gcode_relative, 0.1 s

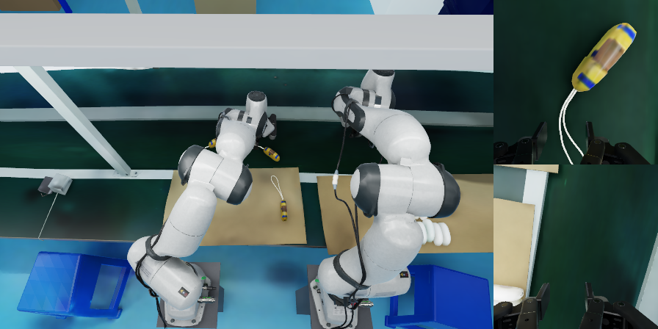R 595 -378 211, 0 1 -100, 98 18 0, 44. L 644 26 19, -2 0 -100, -100 1 2, 48. Camera -98 28 1248, 45 3 -89, 2 -100 -2

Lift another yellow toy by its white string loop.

T1 G91 G1 X0.0 Y0.0 Z0.0 A0.0 B0.0 C0.0 S44.8
T2 G91 G1 X-0.1 Y-0.2 Z-2.8 A-0.2 B0.1 C-0.1 S47.7
